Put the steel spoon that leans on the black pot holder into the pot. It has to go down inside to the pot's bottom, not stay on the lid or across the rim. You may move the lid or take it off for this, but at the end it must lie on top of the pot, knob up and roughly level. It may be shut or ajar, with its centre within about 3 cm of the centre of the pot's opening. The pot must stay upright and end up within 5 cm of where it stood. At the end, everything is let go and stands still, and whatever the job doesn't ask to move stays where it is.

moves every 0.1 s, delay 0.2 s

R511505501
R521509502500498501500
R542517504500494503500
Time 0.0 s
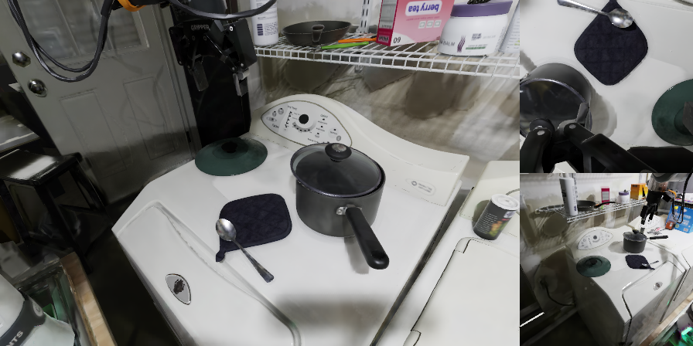C535 R483536363509599508419503558088e378467290

R560524506500490505500
R575530510500487507500
R585533513500485508500
R589534515500484508500
R591534516500483508500
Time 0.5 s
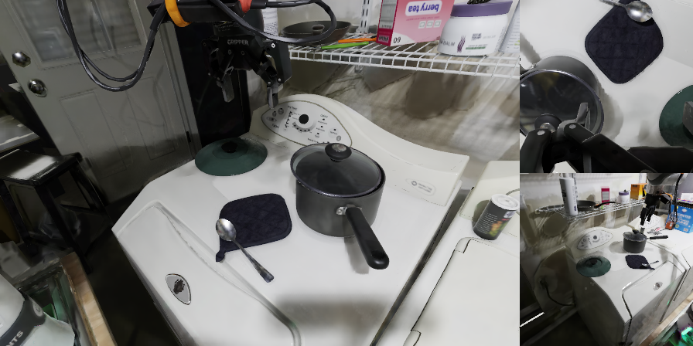C535 R497543363504600508414499551088e390467298

R586532514499484508500
R580529513499484508500
R565521511499488506500
R551515510500491505500
R532506508500495503500
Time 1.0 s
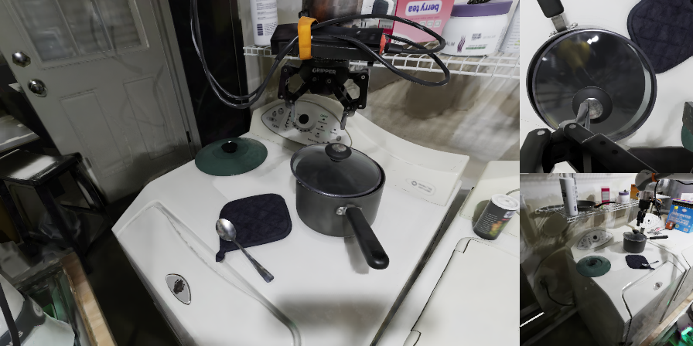C535 R526557366495600508407492535088e417475318

R517498506500497503500
R507494504501498502500
R502493503
R500494501
R499496500
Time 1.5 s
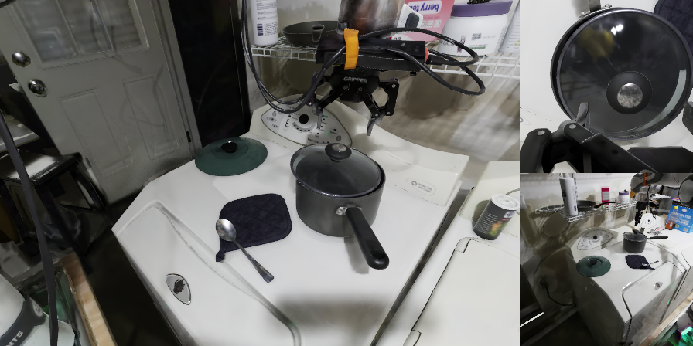C535 R537561368492600506405491530088e429483324

R499498499
hold
hold
hold
hold
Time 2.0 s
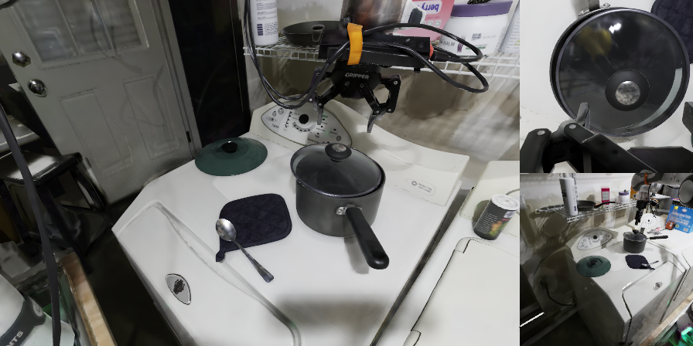C535 R537560368491599507405489529088e430483324

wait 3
R499509501
R498519501
R497530502
R497539503500500500500
R498535504
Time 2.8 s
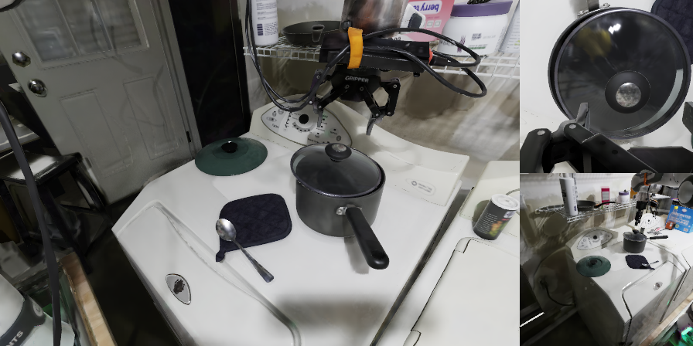C535 R536562368490599507405488529088e430484325

R499529504
R499520504
R499514504
R499508503501500497500
R499504503501500497500
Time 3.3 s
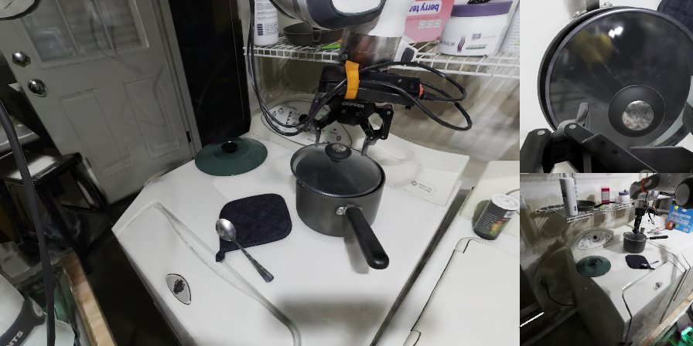C535 R536573368488599506405486529088e432486326

R499503503501500497500
R499503503501500497500
R499503503501500497460
R498502502501500498460
R497499501500500499460
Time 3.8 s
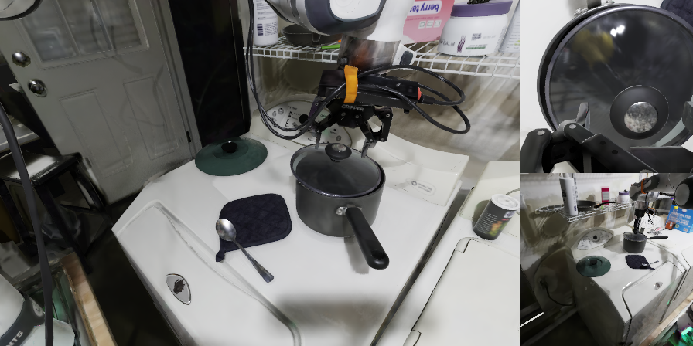C535 R536574369489599506405487529087e432486326

R496497499500500499460
R497496499500500499460
R499497498500500500460
R500498498500500500460
R500499498499500500460
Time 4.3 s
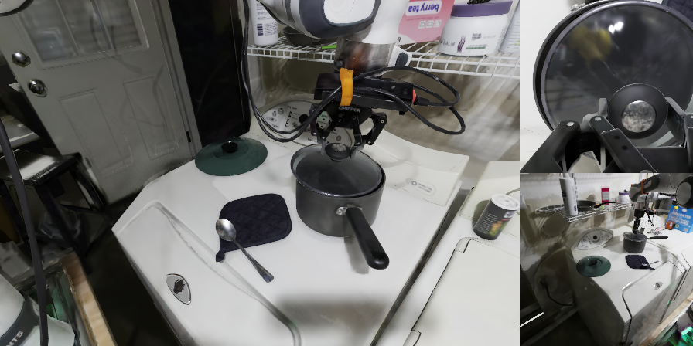C535 R536574370490599507405489529055e431485326

R500499498499500500460
R500499498
R500499498
R500499498
hold
R500492499
R500485499
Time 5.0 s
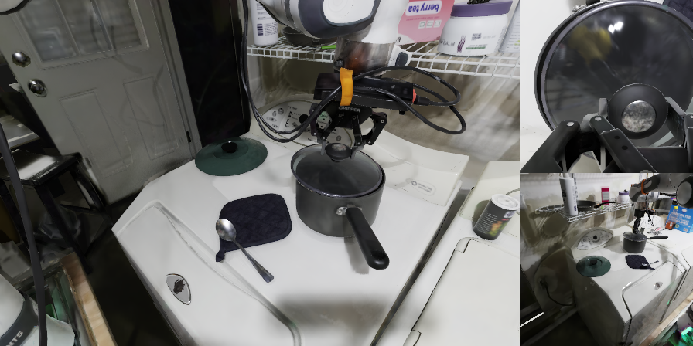C535 R536574369491599507405489529055e430484326

R500471500497500497490
R500460500495501494490
R499456502494501493490
R497458504495501494490
R497471503497501497490
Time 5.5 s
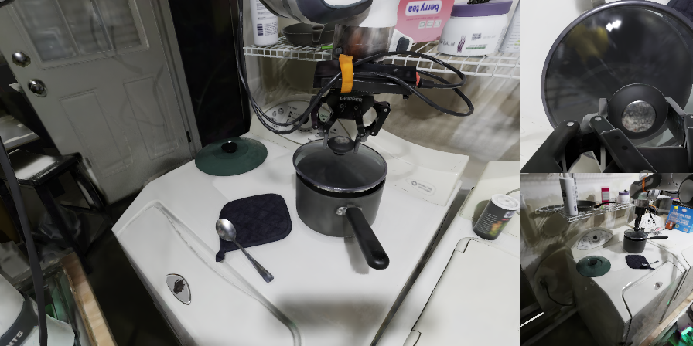C535 R536568368495600503404494528055e428483325

R498485501498502499490
R500495499
hold
hold
hold
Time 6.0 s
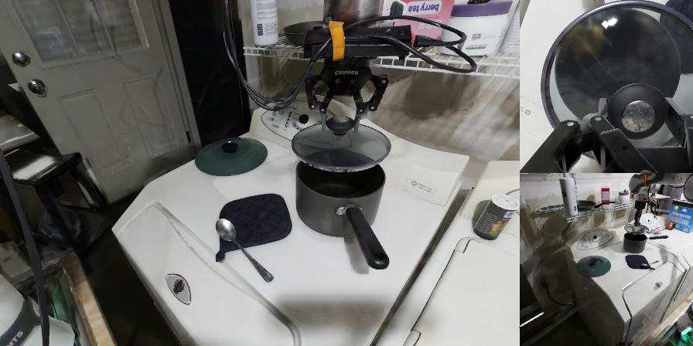C535 R535559369500600501404500528055e424480323

R502499501
R502499502
R503499503
R504499503
R504500502
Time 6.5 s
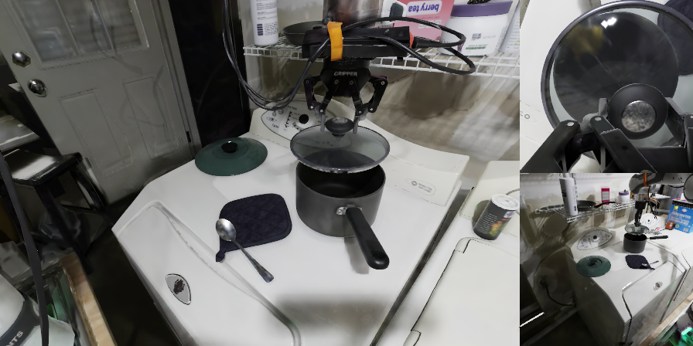C535 R535559368499600500404499529055e424480324

R504501501
R503501500
hold
hold
hold
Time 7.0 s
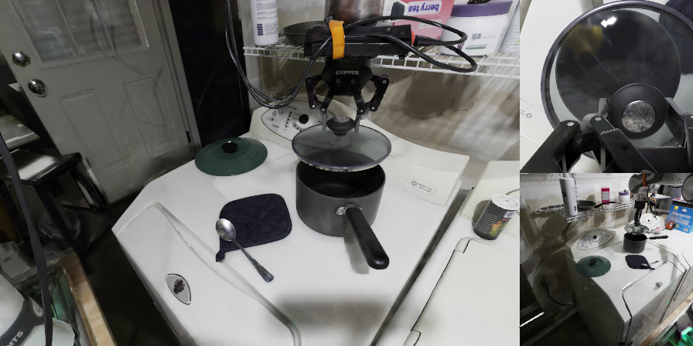C535 R536559369500600500404500530055e425480324

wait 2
R487500504500498500490
R476500508500496500490
R452500515500487500490
R432499519500479500490
R415498522501471500490
R406497523502467499490
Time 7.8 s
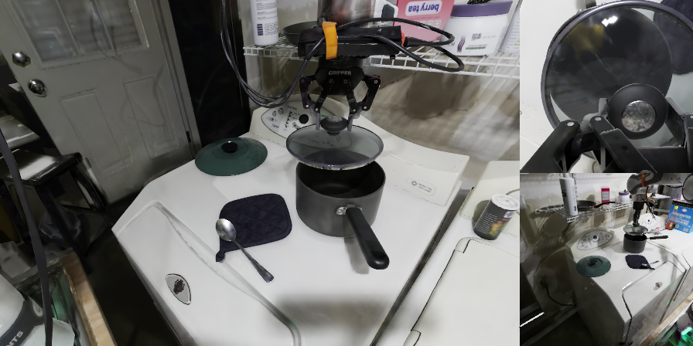C535 R531560372498600498403499525055e422479324

R406500520503465498490
R407504518503465498490
R423518512503468498490
R438532507502471497490
R461555500502477497490
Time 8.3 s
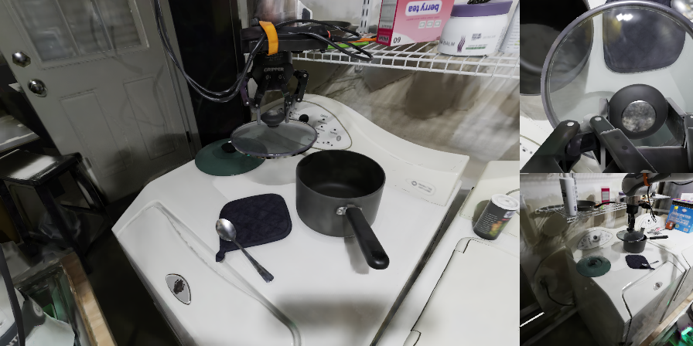C535 R500559384495600497401495487055e408471317

R478572497502481497490
R489580495502487497490
R495582495502492497490
R497567498502495497490
R499552499502496498490
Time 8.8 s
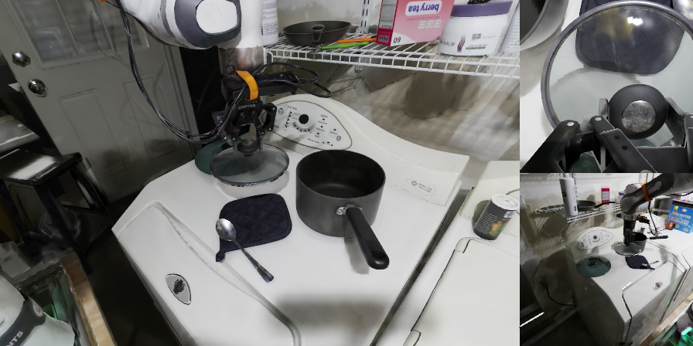C535 R488580385496600497407495464055e404470316

R500533501503497498490
R500521502503497498490
R499513502504498498490
R498510501504498498490
R498507501504498498490
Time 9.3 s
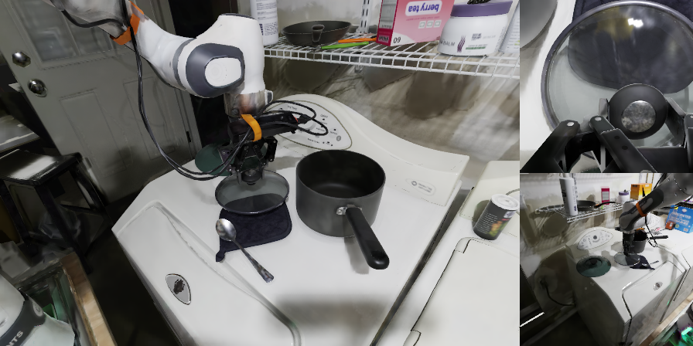C535 R487598384497600495407495463055e409472322

R498505501504498499490
R498503501503498499533
R498502501503498499533
R498502501503498499533
R498502501503498499525
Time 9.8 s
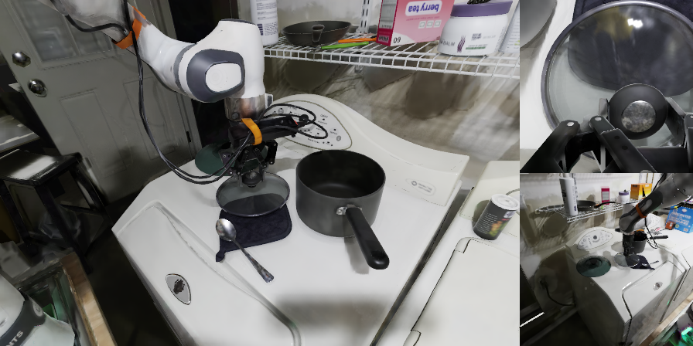C535 R488599384497600496407496463059e410473322

R496503500503498499517
R495503499502499500508
R494502498
R495499498
R497498499
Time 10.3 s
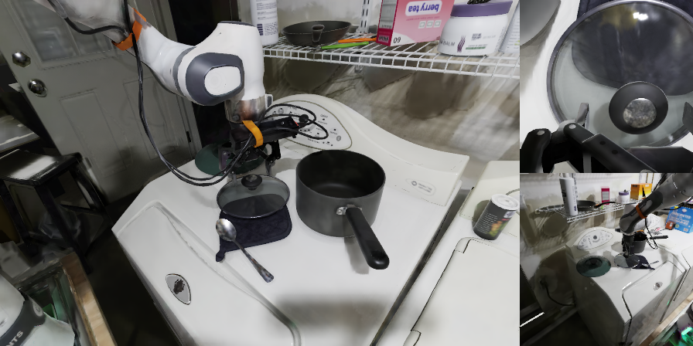C535 R488600385498600498408498461088e410473322

R499498499
R500499500
hold
hold
hold
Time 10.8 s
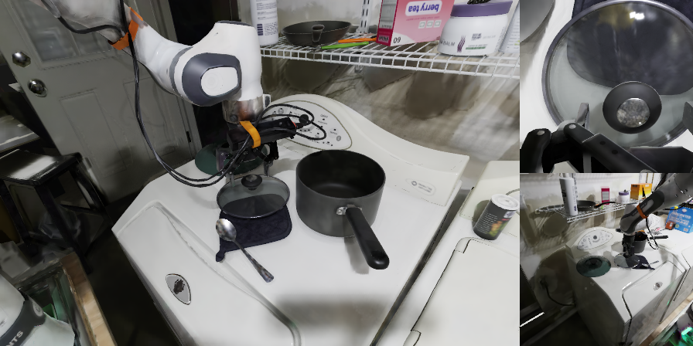C535 R487599384498600499408498461088e409472321

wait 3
R500488499
R501476498
R501466486502497501500
R500460473503495503500
R499469448507491505500
R497480429509488507500
R494492413512486509500
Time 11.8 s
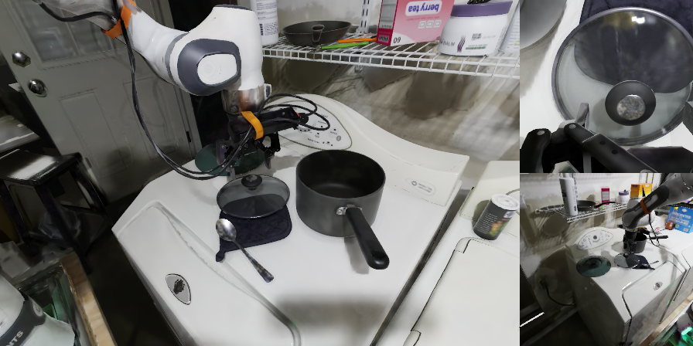C535 R489592382498600502409499458088e406470316

R492497407513484509500
R490498412513484509500
R490498420513484509500
R490497440510488507500
R492496456507492505500
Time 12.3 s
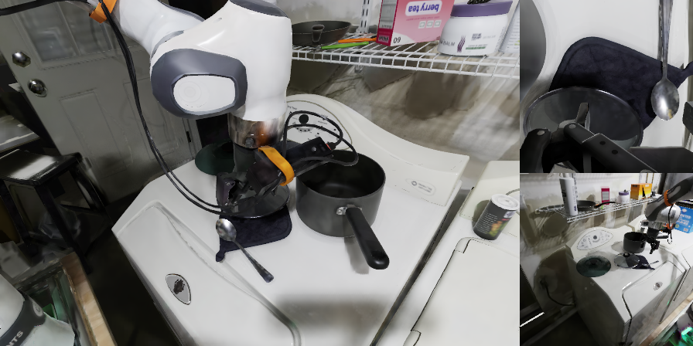C535 R490590349488598516418499442088e400467304

R493496478504495503500
R493495492502497502500
R493495500501498502500
R494495501501498502500
R494495501
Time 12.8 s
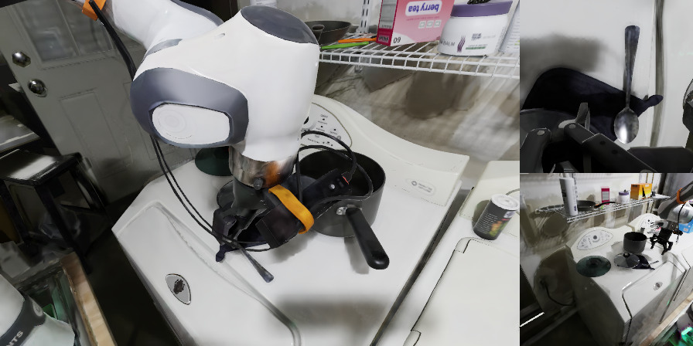C535 R490591335483596521423501436088e399467299

R494495501
R496495501
R498496501
R499498500
hold
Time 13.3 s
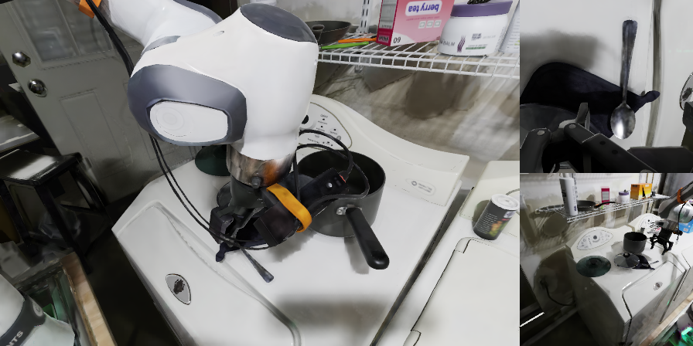C535 R488590335482596522424500435088e398467299

hold
hold
hold
hold
hold
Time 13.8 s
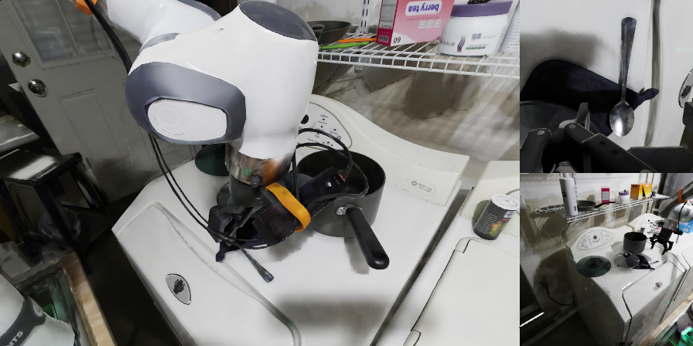C535 R488589335481596522424500435088e398467298

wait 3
R501511500499501500460
R500521501499501500460
R499533502499501500460
R499541503500501500460
R500537503500501499464
R502534502500501498473
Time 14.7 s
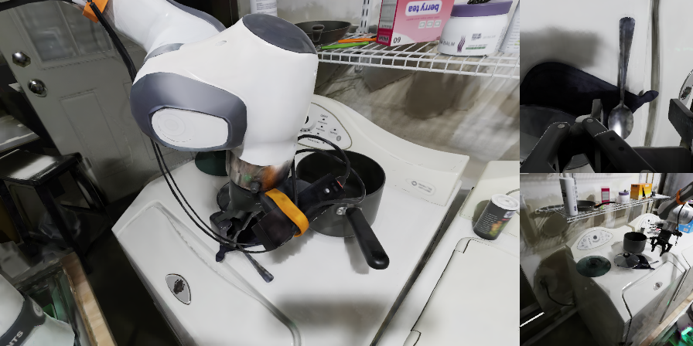C535 R487593335480595522424499435062e400467300

R503530502500501498482
R503526502500501498492
R502524502
R503518501
R503516501500501497500
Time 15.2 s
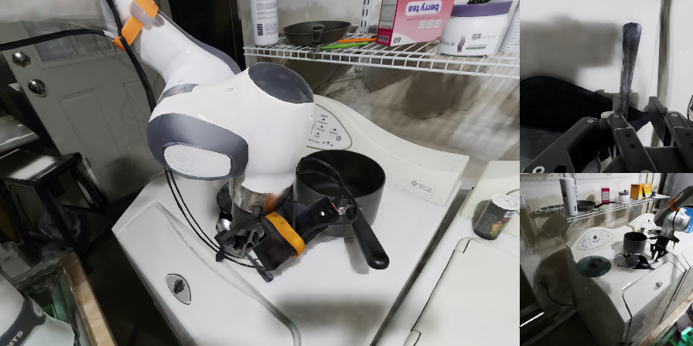C535 R486603336479595522424498435030e405469304

R503515501500501497500
R502515501500500497500
R502516501
R502517501
R502513501
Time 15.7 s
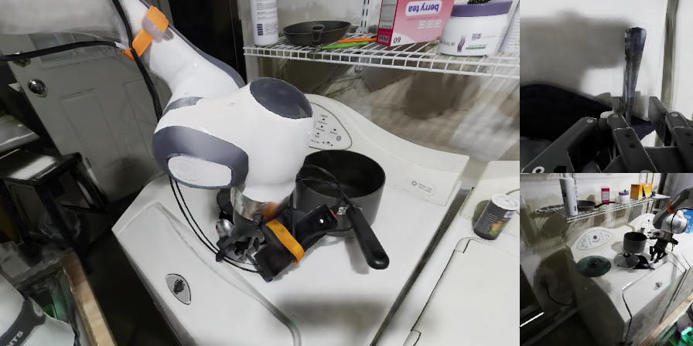C535 R486607337479595522424498435030e408469306

R502510501
R502507501
R502506501500501497500
R503506501501501497500
R502506501501501497500
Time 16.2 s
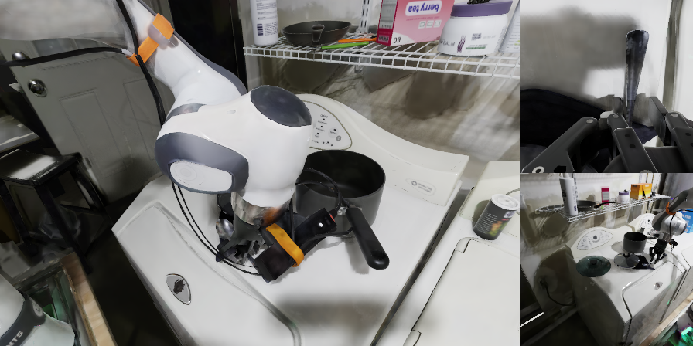C535 R486609337479595521424498435030e409470307

R502506501500501497470
R501506500500501498470
R500504501500500499472
R500502501500500500482
R501501500500500500491
R501501500500500500492
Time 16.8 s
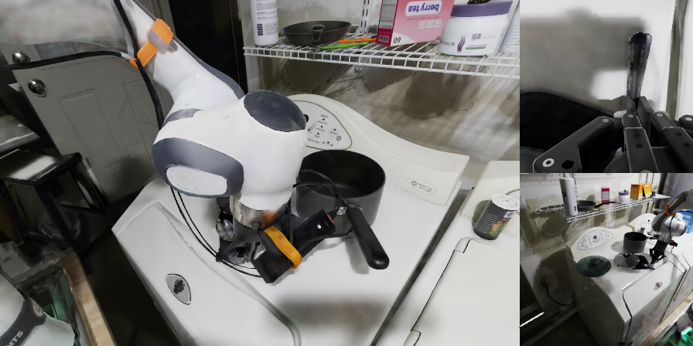C535 R486610337481596522424500435009e409470307

R501501499500500500492
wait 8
R500493500
R500485500
R501468500
R502452501
R509432507497498497492
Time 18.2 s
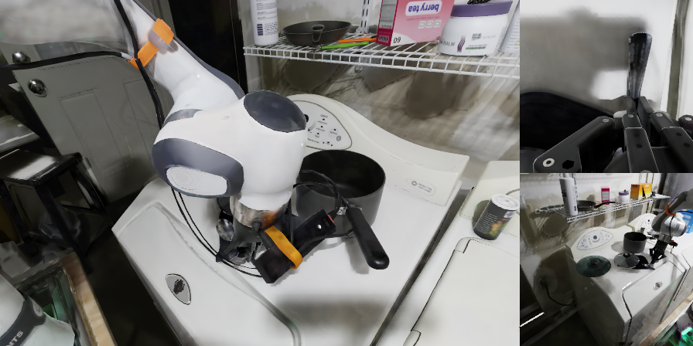C535 R487610337481596522424500435009e408470307

R516417511494496493492
R527414518490493487492
R535417522486492484492
R541425524484491482492
R545433525482490481492
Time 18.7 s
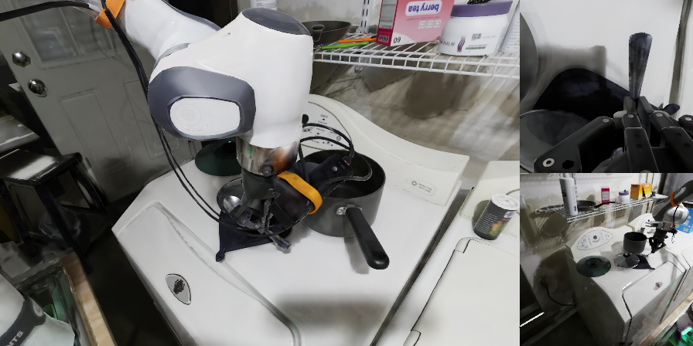C535 R496589340491599514429504430009e401468303

R552443527481490481492
R558450528481490481492
R566463530481491480492
R572473531480491480492
R573484532482492481492
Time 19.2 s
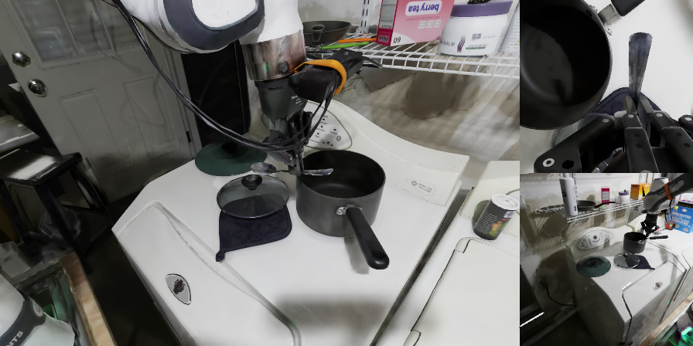C535 R514568352517598495444506417009e400468305

R572491532485494482492
R560493526490497486492
R549493520494500490492
R532490512497501494492
R520487506498502495492
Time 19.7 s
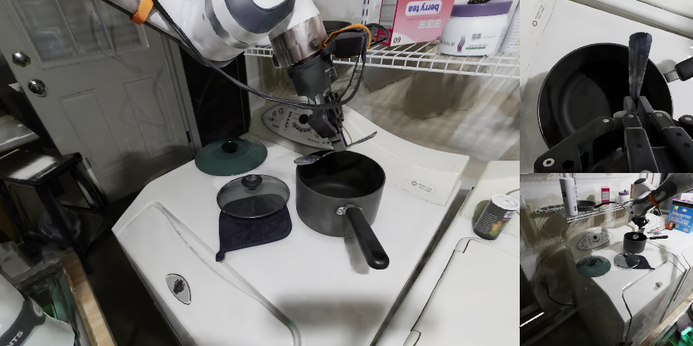C535 R536565363538591481456499410009e412472317

R512485501499503496492
R507485499499503496492
R505485498499503497492
R504486497499503497492
R502489497499503497492
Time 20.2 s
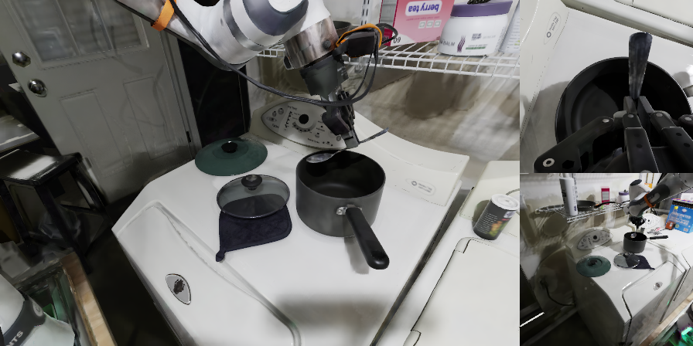C535 R542566366540590480457499410008e417475321

R500493496499502499492
R497496497
R496497498
R496498499
R497499499
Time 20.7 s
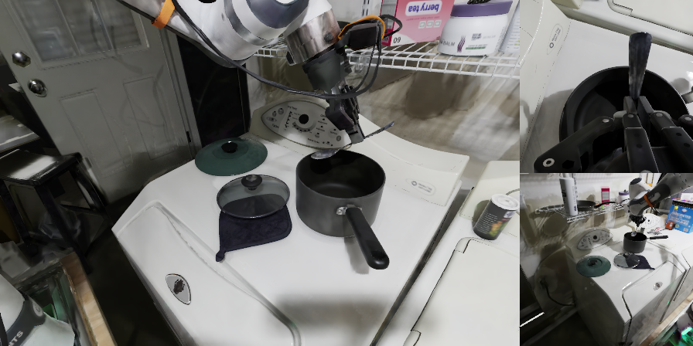C535 R544563365542588479455500411008e416475321

R497499499
R498499499
hold
hold
R498501500
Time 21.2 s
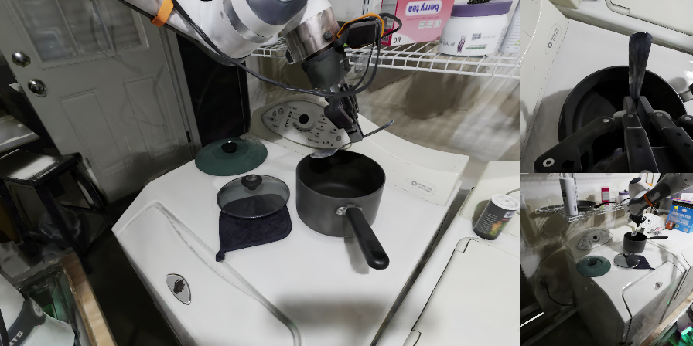C535 R543562365542588478455500411008e416475321

R498502500
R498502500
R499502500
R499501500
hold
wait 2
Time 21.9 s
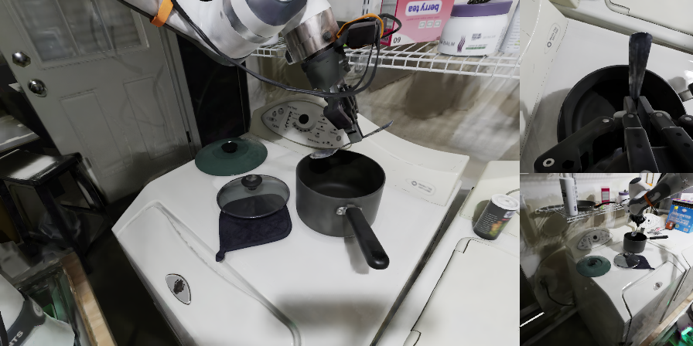C535 R543562365541588478455499411008e416475321

R500512501
R500525501
R501538502
R504547504
R507552504
R509541504
R510537504
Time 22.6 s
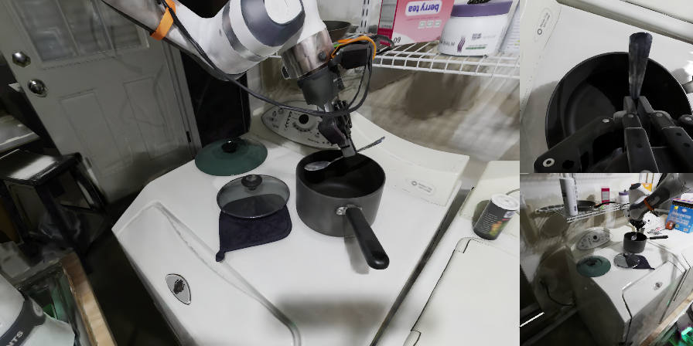C535 R540572364540589478455498411008e417475321

R511533504501501497492
R511531503501500497492
R511529503501500497492
R510523503
R510520503
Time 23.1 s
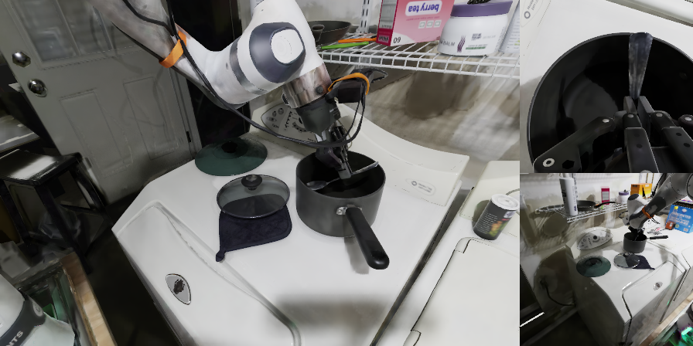C535 R540585365540589478455498411008e421478324

R510517503
R510516503
R510515503
R510515503
R509515503
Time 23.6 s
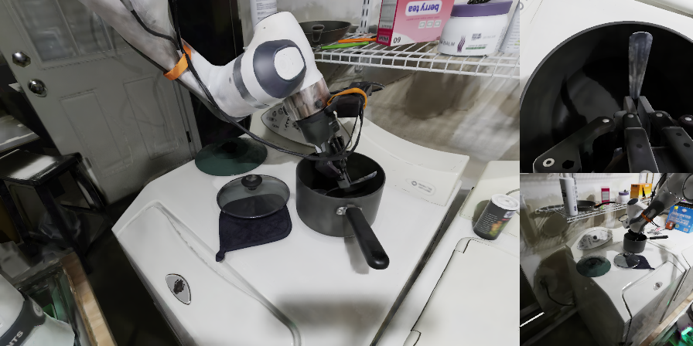C535 R540590365540589478455498411008e423480326

R509514503
R509512503
R509509503
R510507503501500498522
R510506503501500498522
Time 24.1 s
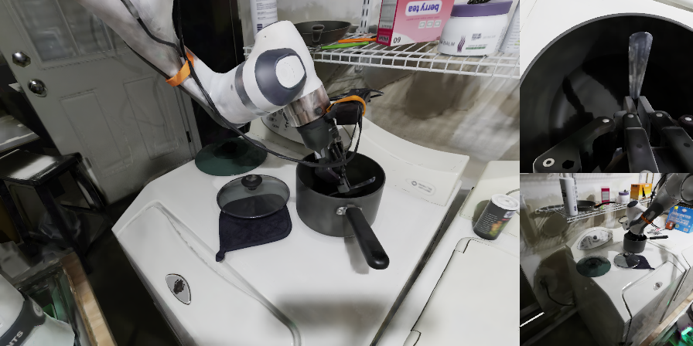C535 R540593365540589478455498411008e424481327

R510505503501500498521
R509505503500500498512
R507504502
R506502502
R504500502
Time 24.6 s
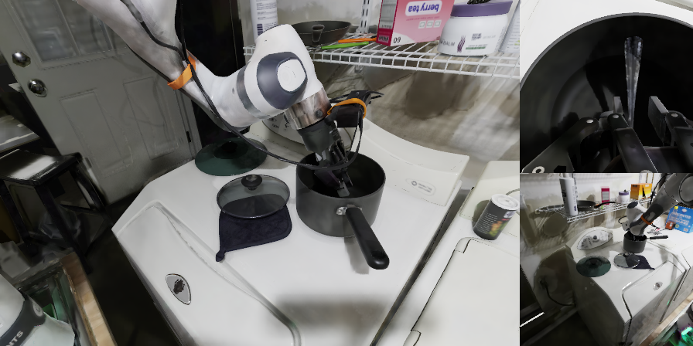C535 R542594365541589478455499411030e425481327

R503499501
hold
hold
hold
R498500499
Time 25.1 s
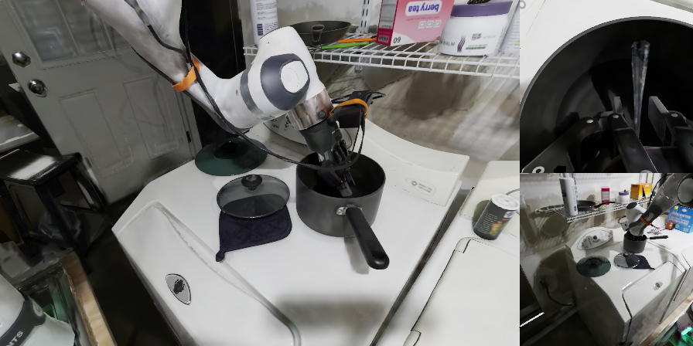C535 R543595366542588478455499411030e425482328

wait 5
R498500499
R498500499
R498500499
R498500499
R498500499
R498500499
hold
hold
hold
hold
R499488500
R499476500
R498455500
R497437501
R486434506502500503540
R475438510504500507540
R454457517506501511540
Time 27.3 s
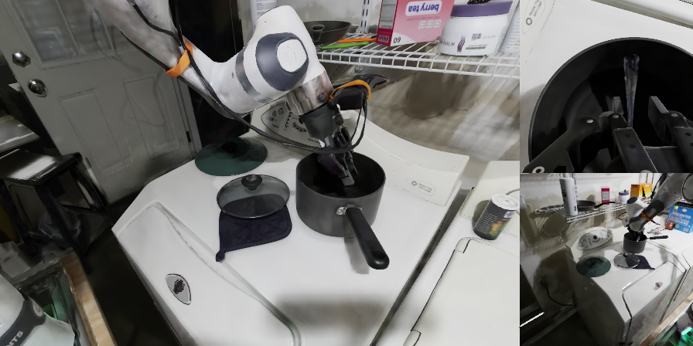C535 R543584365542588477453499412031e422479325

R440473522507501514540
R426488527507501517538
R418497528508501518529
R413501529509502519520
R412501528509502518511
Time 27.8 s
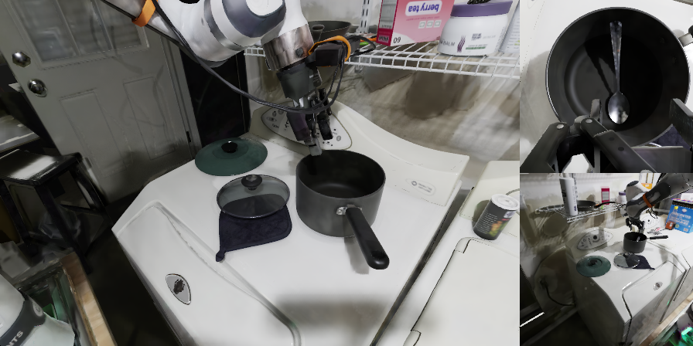C535 R526570372529594481450498414072e412473319

R419506525509502517500
R426511522509502516500
R444526516508502514500
R459539512507502512500
R476541508505502508500
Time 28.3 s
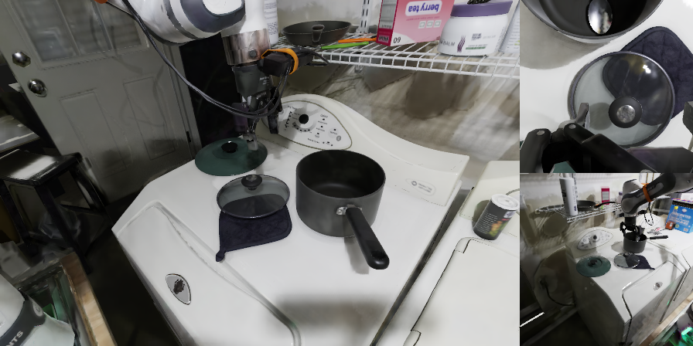C535 R496572382508599489447495415088e404469315

R490539508505501504500
R499527509505500501500
R503516510504499500500
R505507510504499500500
R505502510504499500500
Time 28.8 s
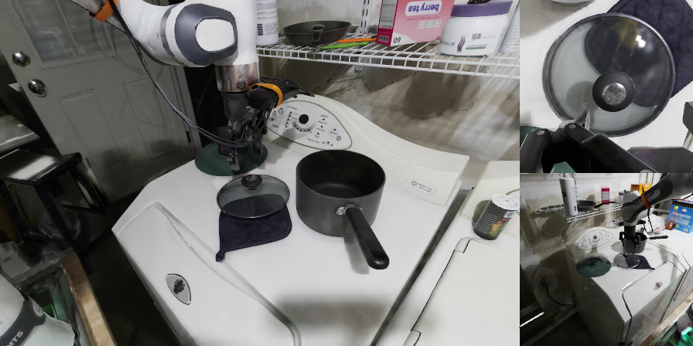C535 R487585382499600490446491416088e404470316

R505501511505499499500
R505501511505499499500
R504501508504499500500
R503502505
R502502502
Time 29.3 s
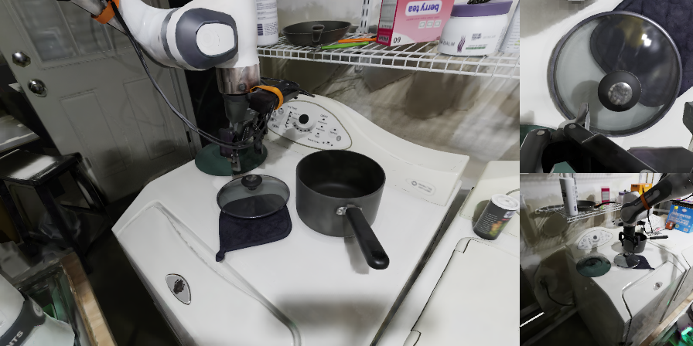C535 R487585383499600493446494416088e405470316

R502502501
hold
hold
hold
hold
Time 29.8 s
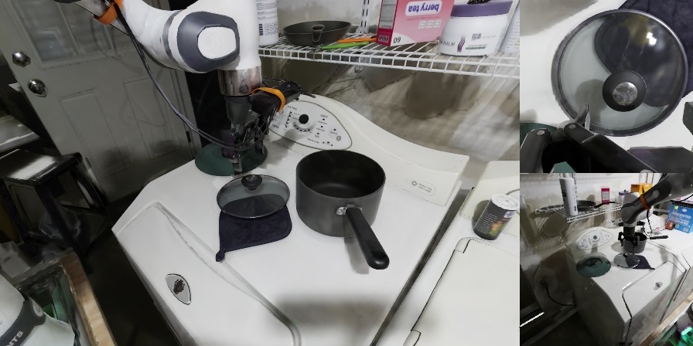C535 R488586384499600495446495416088e405470317

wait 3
R500509501
R500520502499500500500
R500528501
R499531500498500499500
R498528499
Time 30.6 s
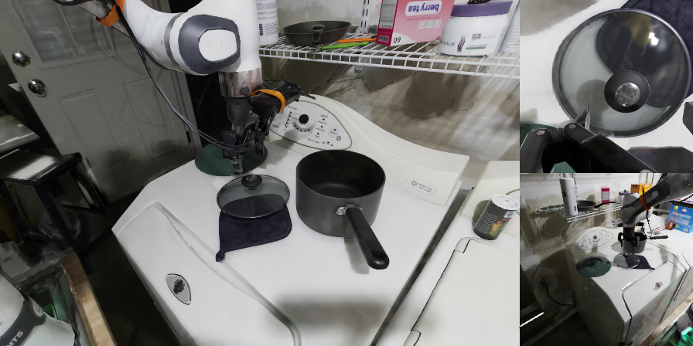C535 R488588385499600495447495416088e406471318

R498523498
R498514497
R498510496
R498509496
R498510495
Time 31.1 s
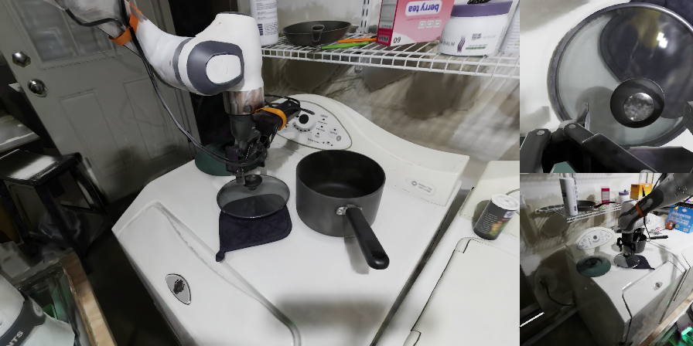C535 R488597386499600494447494415088e409473322

R498509495
R498509495
R498510495
R498508496
R498506496
